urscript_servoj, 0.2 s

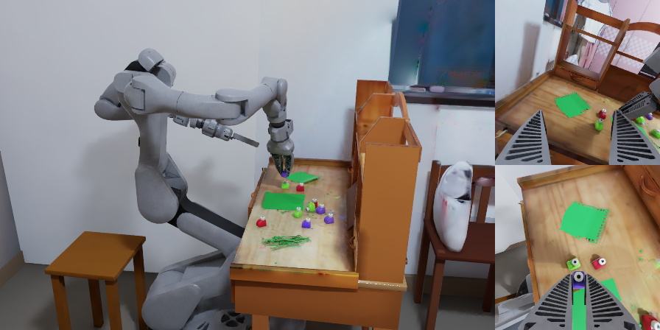R joints 1 -23 -84 -94 91 -73 -5, 490 99 86, 12 35 -93, 93 -36 -1, 22. L joints 157 2 -14 -168 -36 26 8, 361 253 148, 93 -2 -37, 11 -94 31, 119. Camera 518 -1770 795, -9 94 -34, 100 10 0
servoj([0.0182, -0.3960, -1.4676, -1.6383, 1.5880, -1.2677, -0.0842]) # right
rq_move(209) # right
servoj([2.7451, 0.0421, -0.2501, -2.9298, -0.6233, 0.4481, 0.1469]) # left
rq_move(2) # left

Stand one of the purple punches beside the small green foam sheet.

servoj([0.0356, -0.1559, -1.5014, -1.3929, 1.5150, -1.2323, -0.0191]) # right
rq_move(220) # right
rq_move(3) # left
